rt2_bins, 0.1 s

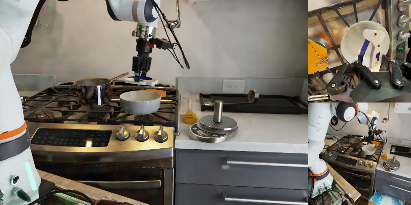R 601 -20 182, -14 9 -99, -99 -10 13, 61. Camera -318 -554 414, 85 43 -30, 45 -89 -1

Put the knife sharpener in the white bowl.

0 128 128 118 129 128 127 194
